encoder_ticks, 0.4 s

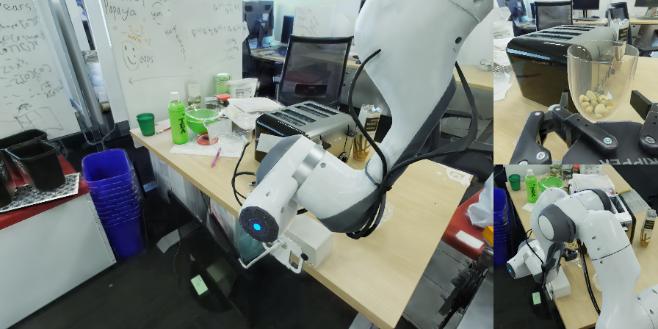R joints 19 45 7 -112 -90 100 -25, 607 16 141, 46 -86 -22, -88 -47 0, 88. Camera 238 504 512, 66 -53 -54, -62 -79 1
2260,2559,2128,770,1022,3187,1764,88

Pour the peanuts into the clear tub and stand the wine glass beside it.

2242,2557,2124,770,1011,3221,1757,88
